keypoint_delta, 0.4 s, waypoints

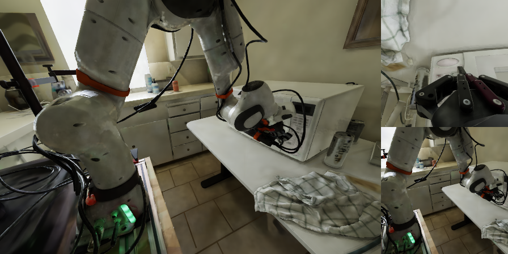R 393 355 539, 55 81 20, -34 0 94, 0. Camera 469, -4 41 91, 100 9 0

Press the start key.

R526537508504497503507498495
